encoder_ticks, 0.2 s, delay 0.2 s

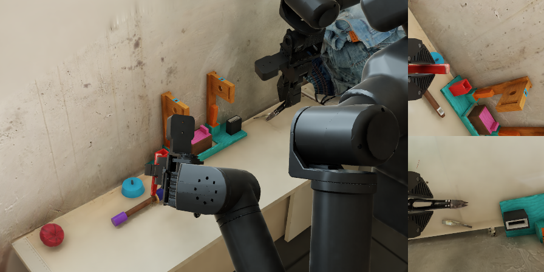R joints -95 -37 99 -112 -75 87 -1, 450 -187 96, 22 -19 -96, 95 -17 26, 19. L joints 25 27 18 -150 -7 59 -39, 410 287 133, 77 -21 -61, -46 -84 -30, 14. Camera -318 775 904, 60 -51 -61, -65 -76 0
969,1629,3180,778,1191,3043,2040,19,2334,2354,2257,341,1966,2721,1607,14

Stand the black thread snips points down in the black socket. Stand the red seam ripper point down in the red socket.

801,1701,3393,686,1350,2911,2216,0,2336,2184,2183,354,1991,2604,1788,0
